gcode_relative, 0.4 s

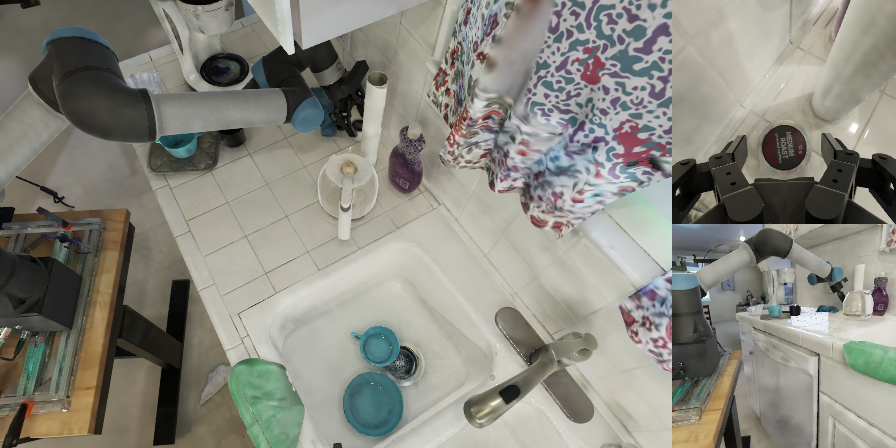R 828 384 51, 44 -25 -86, -50 -87 -1, 66. Camera 703 -387 948, 4 46 -88, 100 -8 1

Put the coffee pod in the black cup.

G91 G1 X0.4 Y-0.6 Z0.6 A0.0 B0.0 C0.0 S43.3
